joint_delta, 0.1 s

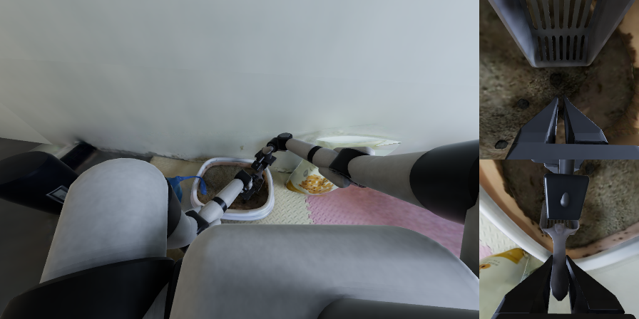R joints -42 12 -45 -53 -53 -25 -69, 571 -86 156, -1 2 -100, 64 77 1, 21. L joints -3 5 -34 -83 -12 66 -20, 459 12 35, 16 -18 -97, -66 -75 3, 9. Torso joints 26. Base. Camera 64 59 753, 69 -1 -72, 0 -100 1

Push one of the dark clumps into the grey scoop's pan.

R502497502506495499503479 L499496501509498495500499 B500500500
